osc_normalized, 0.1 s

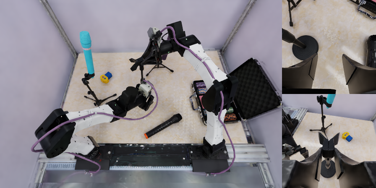R 386 31 316, -18 97 -18, 98 18 1, 26. L 274 7 129, 60 -65 -46, -74 -68 0, 62. Camera -109 18 862, 49 3 -87, 0 -100 -4

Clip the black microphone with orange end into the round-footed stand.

[0.000, 0.000, 0.000, 0.000, 0.000, 0.000, 0.68, -0.050, -0.048, 0.000, 0.081, 0.063, -0.028, -0.55]
